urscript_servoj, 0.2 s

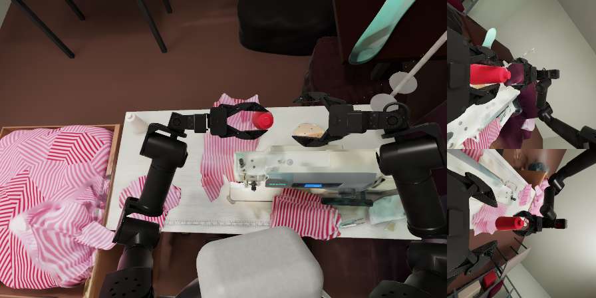R joints -28 -41 11 -111 -11 14 73, 491 -105 372, 24 87 -43, 88 -1 48, 92. L joints -32 23 -20 -99 9 5 -70, 488 -33 375, 6 -98 -18, -88 3 -48, 50. Camera 150 -9 1072, 34 13 -93, 3 -99 -13
servoj([-0.4913, -0.7084, 0.1879, -1.9393, -0.1914, 0.2431, 1.2747]) # right
rq_move(2) # right
servoj([-0.5631, 0.3976, -0.3438, -1.7235, 0.1624, 0.0811, -1.2274]) # left
rq_move(117) # left

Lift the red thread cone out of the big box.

servoj([-0.4913, -0.7084, 0.1871, -1.9393, -0.1914, 0.2431, 1.2748]) # right
rq_move(1) # right
servoj([-0.5568, 0.3881, -0.3394, -1.7278, 0.1676, 0.0837, -1.2174]) # left
rq_move(235) # left
